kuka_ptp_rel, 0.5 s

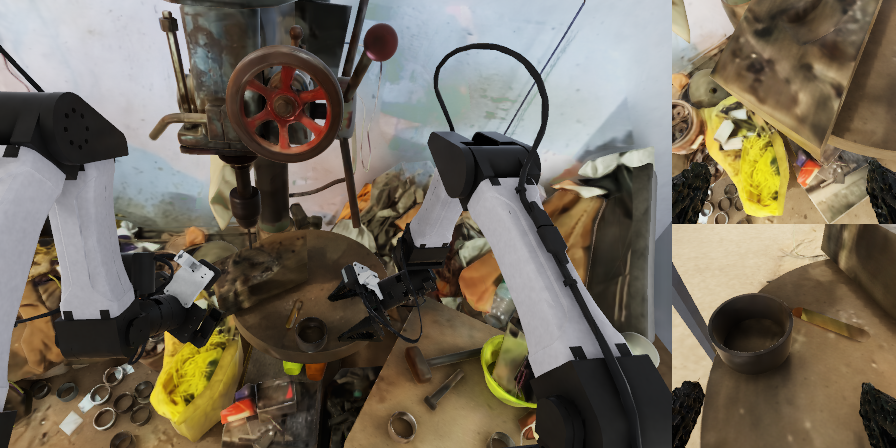R joints 0 166 89 -25 -62 -104, 355 -89 27, -10 88 -46, 99 11 0, 94. L joints -3 151 37 71 17 32, 377 171 62, 69 -34 -64, -57 -80 -20, 94. Camera -80 -4 623, 77 -12 -63, -11 -99 6

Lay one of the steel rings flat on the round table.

R: PTP_REL {A1 0.08, A2 0.02, A3 0.26, A4 -0.45, A5 0.16, A6 -0.29}
L: PTP_REL {A1 0.17, A2 0.01, A3 0.03, A4 0.15, A5 0.19, A6 0.28}
